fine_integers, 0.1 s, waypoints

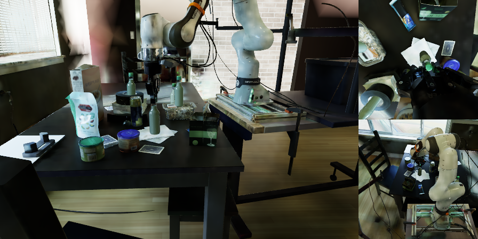R 540 178 165, 0 0 -100, 41 91 0, 26. Camera 649 1162 402, -21 -93 -32, -98 22 0
54006,17781,16480,-6641,-30702,-43,2626

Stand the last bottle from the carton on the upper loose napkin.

54209,17690,16362,-6514,-30708,-66,79
